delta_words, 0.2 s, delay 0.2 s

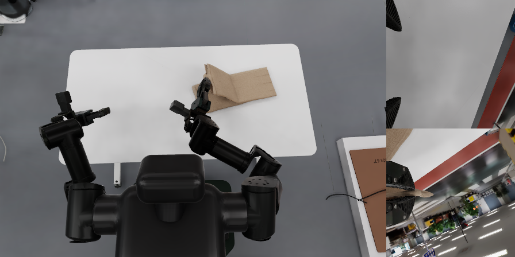R 66 1131 600, 17 14 98, 47 -88 5, 9. L -391 1188 483, 37 70 61, 90 -43 -5, 94. Camera 1281, 1 95 31, 100 -1 0

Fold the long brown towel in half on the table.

R left 14 down 18 near 3 tipnear 1 ccw 1 tipright 1 close 9
